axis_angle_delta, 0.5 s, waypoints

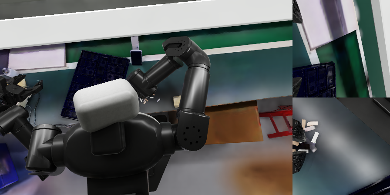R 265 -88 31, 0 0 -100, 73 69 1, 16. L 376 446 249, 74 -31 -60, -38 -92 1, 92. Camera 15 -100 1197, 20 -2 -98, -11 -99 0

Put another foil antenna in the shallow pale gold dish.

right position: -0.2 0.2 -0.7; rotation: 0.50 0.09 -0.86 0.3; gripper: 1.6
